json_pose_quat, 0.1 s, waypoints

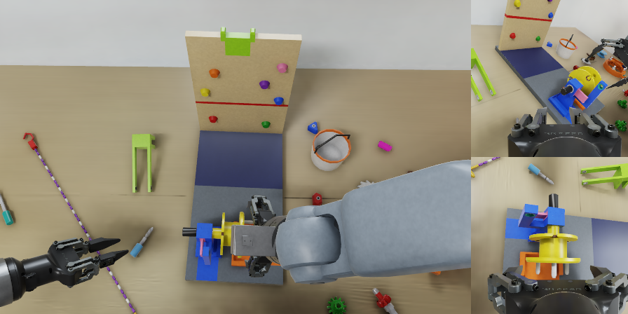R 368 -21 129, 30 26 -92, 95 -4 30, 103. L 333 227 159, 41 -75 -52, -67 -63 39, 36. Camera 152 1 913, 45 0 -90, 0 -100 0
{"right": {"position": [0.368, -0.021, 0.129], "rotation": [0.015, 0.691, 0.693, 0.205], "gripper": 0.103}, "left": {"position": [0.333, 0.227, 0.159], "rotation": [0.342, 0.832, -0.260, 0.351], "gripper": 0.036}}

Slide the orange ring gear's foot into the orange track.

{"right": {"position": [0.373, -0.120, 0.126], "rotation": [0.033, 0.673, 0.723, 0.151], "gripper": 0.086}, "left": {"rotation": [0.345, 0.831, -0.259, 0.351]}}
